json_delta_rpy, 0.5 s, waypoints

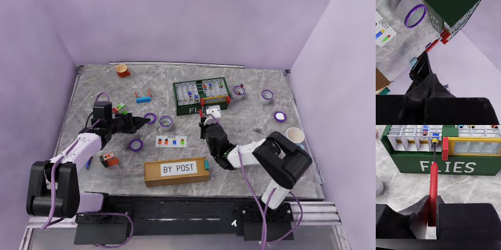R 359 -80 100, 95 19 -23, 20 -98 -1, 12. L 332 159 161, 59 -59 -55, 71 6 70, 0. Camera -164 16 965, 51 -3 -86, -1 -100 2

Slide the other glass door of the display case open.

{"right": {"position": {"x": -2.0, "y": -2.0, "z": 2.0}, "rotation": {"roll": 0.1, "pitch": 0.3, "yaw": 0.2}, "grip": 0.00}, "left": {"position": {"x": -0.1, "y": 0.0, "z": -0.6}, "rotation": {"roll": -0.2, "pitch": 0.1, "yaw": -0.1}}}
